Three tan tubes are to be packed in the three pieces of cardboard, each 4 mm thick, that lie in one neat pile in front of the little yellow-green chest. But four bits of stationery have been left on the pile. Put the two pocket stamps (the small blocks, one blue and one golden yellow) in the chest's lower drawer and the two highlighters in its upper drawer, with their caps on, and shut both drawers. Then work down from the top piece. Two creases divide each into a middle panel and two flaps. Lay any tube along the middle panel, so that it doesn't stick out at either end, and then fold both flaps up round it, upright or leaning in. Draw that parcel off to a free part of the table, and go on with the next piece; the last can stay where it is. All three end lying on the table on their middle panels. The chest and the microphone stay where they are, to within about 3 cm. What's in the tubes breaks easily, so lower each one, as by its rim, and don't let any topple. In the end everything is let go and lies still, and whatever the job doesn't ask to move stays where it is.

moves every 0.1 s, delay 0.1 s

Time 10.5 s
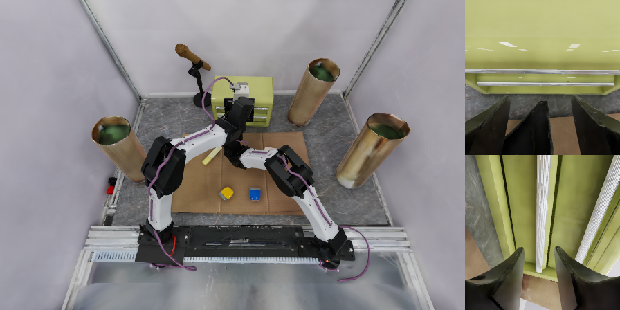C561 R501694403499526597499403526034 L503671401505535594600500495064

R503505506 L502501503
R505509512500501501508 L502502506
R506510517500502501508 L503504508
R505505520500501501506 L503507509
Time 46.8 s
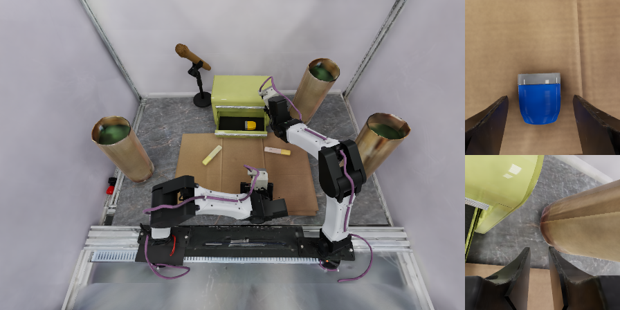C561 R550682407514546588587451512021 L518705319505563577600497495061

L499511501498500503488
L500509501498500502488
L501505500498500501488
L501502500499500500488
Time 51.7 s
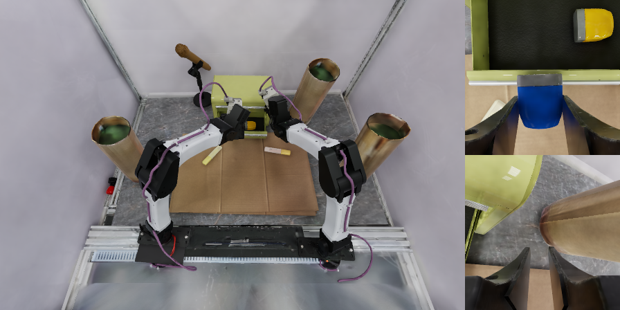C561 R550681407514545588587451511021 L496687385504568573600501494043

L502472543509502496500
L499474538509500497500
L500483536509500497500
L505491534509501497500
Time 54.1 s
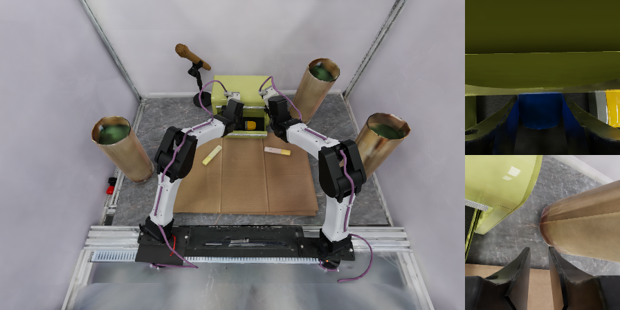C561 R550681407514545588587451511021 L496702410507561579600498493043

L498503497
L497503497
L497502496
L497502496
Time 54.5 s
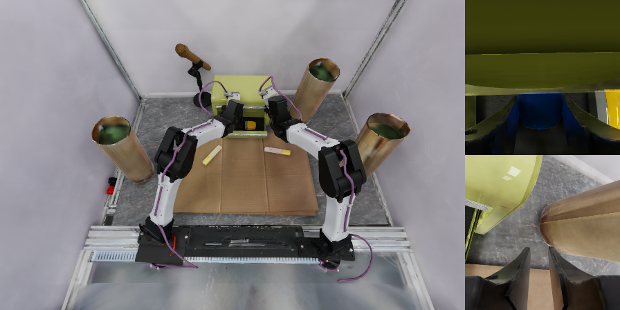C561 R550681407514545588587451511021 L496702410507560580600498493043

L498502495
L499502495
L499502495
L500502495
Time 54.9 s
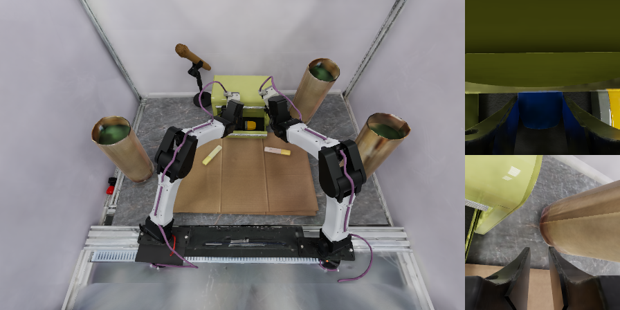C561 R550681407514545588587451511021 L495702411506559580600499494043

L499502495
L499502496
L499501497499500500514
L500501497499501500514
L500501497499501500512
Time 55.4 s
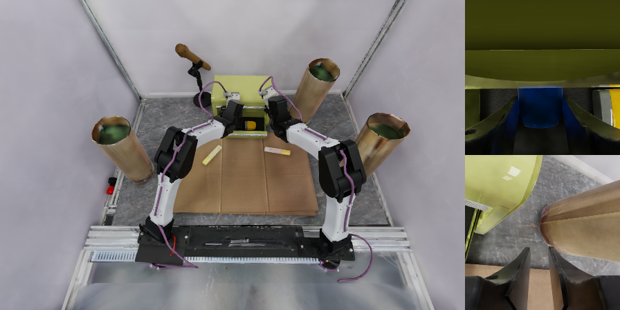C561 R550681407514545588587451511021 L495702410505559580600499494055

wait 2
L502500501
L502500501
R500495500504498497500 L502500501
R501491500507497494500 L502500501
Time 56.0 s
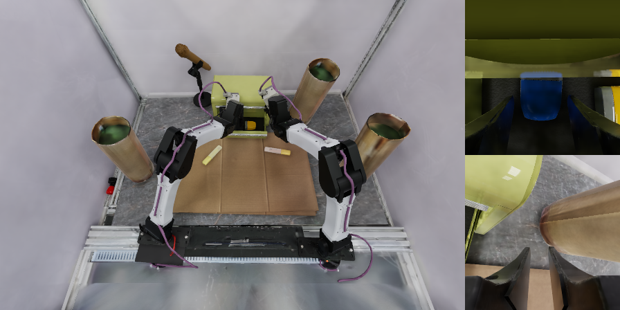C561 R550681407514545588586451511021 L494702410505560580600500494056

R502491494509494488500 L500496497498500501500
R505495486508492482500 L498493493497500501500
R506493482509490479495 L497482489496500502500
R503481483512489478495 L497471489497500501500
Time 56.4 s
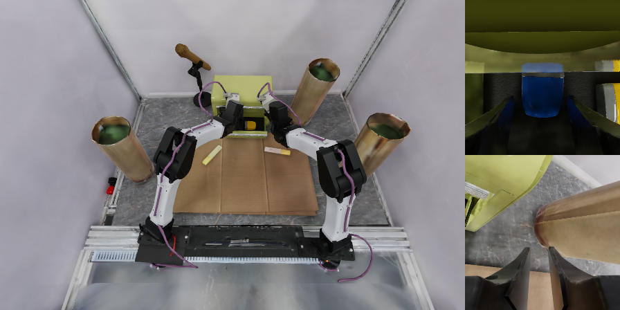C561 R553687404514540590576437516018 L493702407504564577600502494056

R498471487515487478500 L498459487
R496468489516486478500 L500448487501499499500
R496471490514487479500 L504435489505499497500
R496475491513488481500 L510424492510499494500
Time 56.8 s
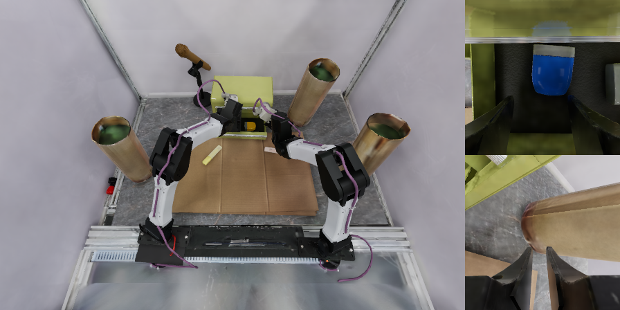C561 R553685401512530595561422517016 L490699400500570571600505494056

R494477492511488484500 L514419497514499491500
R492478494509490489500 L514427506516498491500
R491480493509490488500 L514424518522497490500
R490482491509489486500 L515421526526497491500
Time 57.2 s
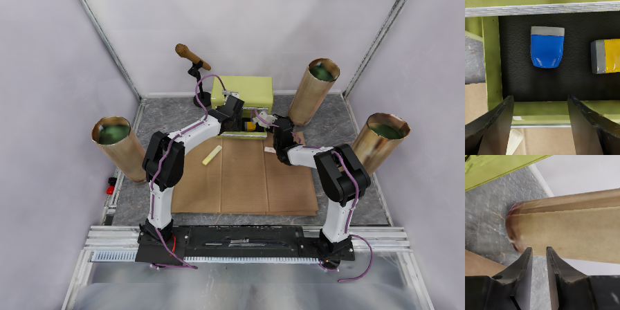C561 R554683401510523597547413515016 L492689395503570571600504492056

R490486490507490489500 L514428527525497492500
R490488492505492493500 L513432526524497491500
R490487494505493495500 L513430526524497491500
R491489494504494497500 L511433525522497491500
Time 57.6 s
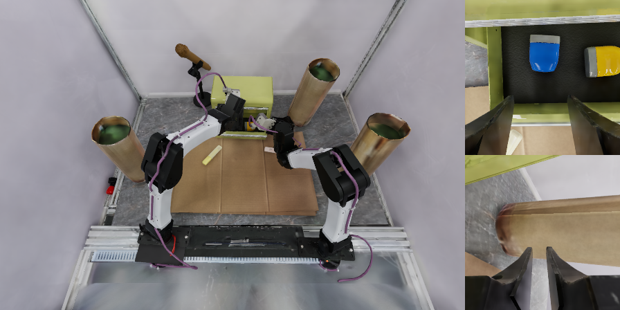C561 R554681400508518598538408514016 L493686396502566575600505492056

R487495491503493490500 L517431529524498491500
R486497491502494492500 L517434528523498491500
R483500489502494486500 L522431531525499491500
R473499494502495486500 L524441532523498492500
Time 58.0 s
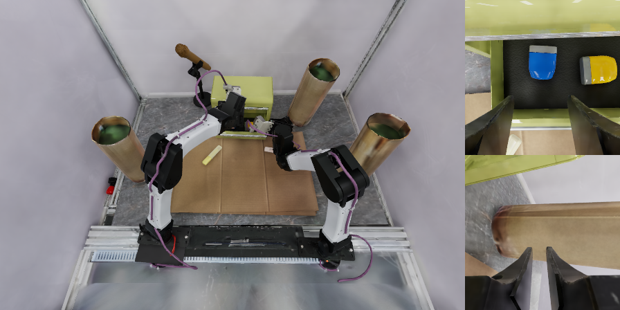C561 R551681398505515599529405513016 L494682399503562579600505492056

R463501496502496486500 L526451533521498492500
R455503498501498487500 L527462533518498493500
R453500502502500488500 L524472530515498494500
R456493504503501490500 L521475527514497494500
